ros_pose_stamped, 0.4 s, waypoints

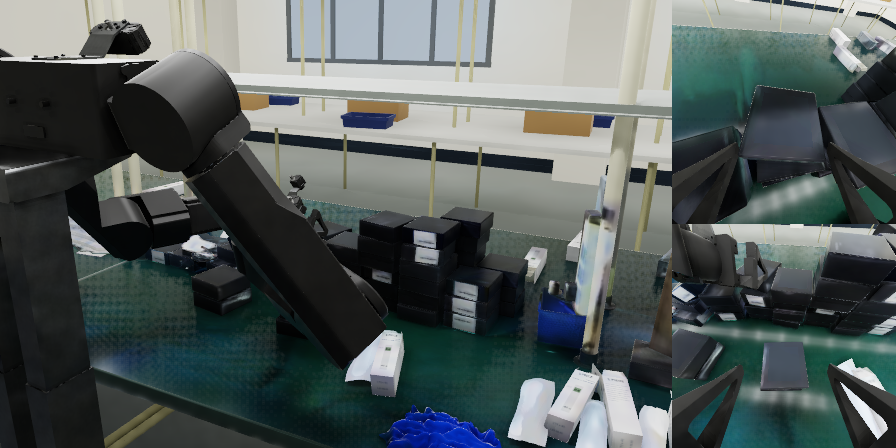R 413 -107 176, 81 10 -57, 12 -99 1, 99. L 642 14 155, 77 -29 -56, -25 -96 14, 99. Camera -549 -744 627, 83 47 -31, 50 -87 0
right_pose: {position: {x: 0.4126, y: -0.1073, z: 0.1763}, orientation: {x: -0.885, y: -0.056, z: -0.461, w: 0.026}}
right_gripper: {position: 0.0986}
left_pose: {position: {x: 0.6419, y: 0.0136, z: 0.1549}, orientation: {x: 0.880, y: -0.081, z: 0.452, w: 0.124}}
left_gripper: {position: 0.0986}

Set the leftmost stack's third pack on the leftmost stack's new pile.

right_pose: {position: {x: 0.4126, y: -0.1074, z: 0.1762}, orientation: {x: -0.885, y: -0.055, z: -0.461, w: 0.026}}
right_gripper: {position: 0.1000}
left_pose: {position: {x: 0.6408, y: 0.0041, z: 0.1474}, orientation: {x: 0.881, y: -0.105, z: 0.456, w: 0.074}}
left_gripper: {position: 0.1000}
